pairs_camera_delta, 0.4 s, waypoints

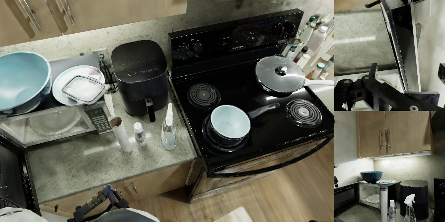R -559 265 662, -23 25 94, -95 14 -27, 88. Camera 1007, 0 -54 -84

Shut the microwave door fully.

position x=+9 y=+22 z=+39 rotation rx=+0.0 ry=+0.1 rz=-0.1 grip=-1
